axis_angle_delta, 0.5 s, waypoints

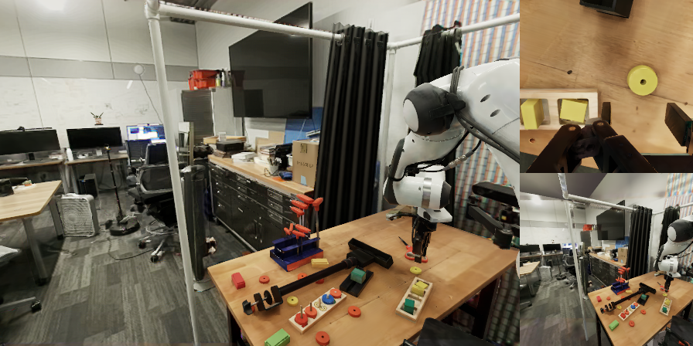R 296 -521 74, -1 2 -100, -2 -100 -2, 51. Camera 125 468 606, 69 -69 -24, -71 -70 -2

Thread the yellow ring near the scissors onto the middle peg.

position: 0.9 -1.4 -1.5; rotation: -0.71 -0.24 0.66 1.5; gripper: 5.1
